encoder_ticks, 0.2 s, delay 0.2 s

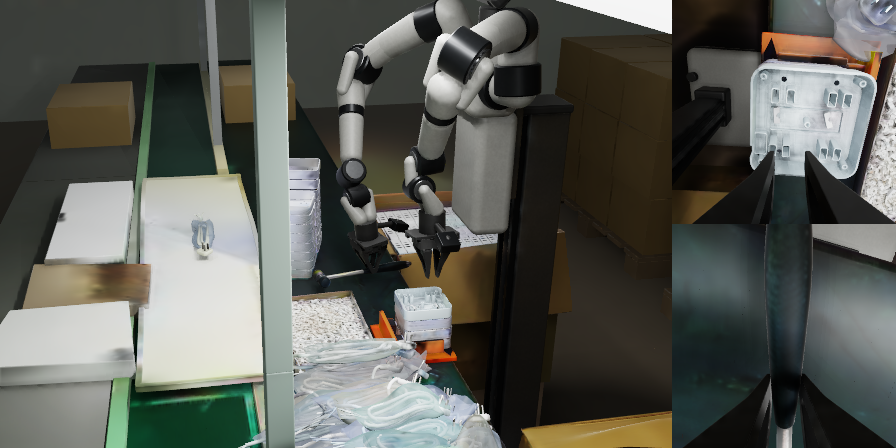R joints -60 29 -112 -89 -55 -23 -37, 215 -115 44, -16 -3 -99, -24 97 0, 17. L joints -90 41 -132 -123 -125 -44 -7, 161 200 174, 0 14 -99, 100 5 0, 19. Camera 679 1745 944, -18 -91 -38, -98 20 0
1369,2378,773,1038,1417,1786,1627,17,1024,2519,548,650,625,1548,1973,19

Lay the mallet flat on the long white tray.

1350,2388,771,1015,1429,1779,1622,0,1024,2519,548,650,625,1548,1974,20
